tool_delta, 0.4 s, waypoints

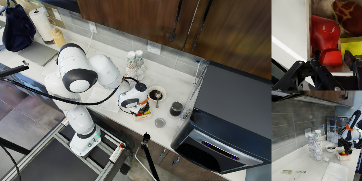R 32 1056 517, 0 100 0, 97 0 23, 53. Camera 1106, 0 82 57, 100 0 0

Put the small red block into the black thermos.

R501501504501500499501
